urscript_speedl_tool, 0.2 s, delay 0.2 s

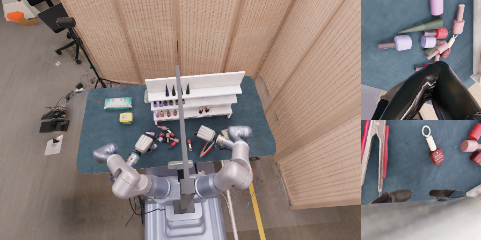R 129 1201 504, -28 95 15, -91 -31 28, 28, tips -12 93 116, -30 119 141, -36 77 107, -45 70 82, -59 66 70. L -175 1183 435, 57 79 23, 35 -49 80, 21, tips -1 92 113, 17 114 143, 21 79 91, 37 76 80, 50 77 62. Camera 1289, 0 89 46, 100 0 0

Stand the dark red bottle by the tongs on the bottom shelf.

speedl(in_tool([-0.005, 0.000, 0.003, -0.03, -0.01, 0.02]), a=5) # right
rq_move(165) # right
set_thumb([0.000, 0.000, 0.000]) # right
set_index([0.000, 0.000, 0.000]) # right
set_middle([0.000, 0.000, 0.000]) # right
set_ring([0.000, 0.000, 0.000]) # right
set_little([0.000, 0.000, 0.000]) # right
speedl(in_tool([-0.009, 0.004, 0.006, 0.01, -0.01, 0.03]), a=5) # left
rq_move(183) # left
set_thumb([0.000, 0.000, 0.000]) # left
set_index([0.000, 0.000, 0.000]) # left
set_middle([0.000, 0.000, 0.000]) # left
set_ring([0.000, 0.000, 0.000]) # left
set_little([0.000, 0.000, 0.000]) # left
